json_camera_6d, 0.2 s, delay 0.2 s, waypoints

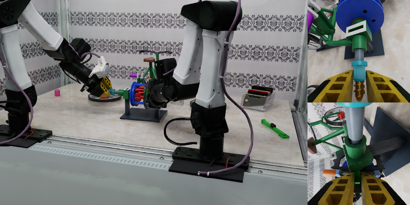R -9 -28 1217, -31 2 95, -10 99 -5, 8. L -169 -40 1290, 78 57 26, -22 64 -73, 15. Camera 398, 1 -96 -27
{"right": {"position": [-0.009, -0.028, 1.217], "rotation": [0.947, 0.108, 0.304, -0.095, 0.994, -0.055], "gripper": 0.008}, "left": {"position": [-0.169, -0.040, 1.290], "rotation": [0.586, -0.511, -0.629, -0.223, 0.644, -0.732], "gripper": 0.015}}

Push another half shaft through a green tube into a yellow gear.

{"right": {"position": [-0.009, -0.028, 1.217], "rotation": [0.942, 0.119, 0.314, -0.106, 0.993, -0.058], "gripper": 0.000}, "left": {"position": [-0.146, -0.046, 1.279], "rotation": [0.535, -0.531, -0.657, -0.236, 0.653, -0.720], "gripper": 0.012}}
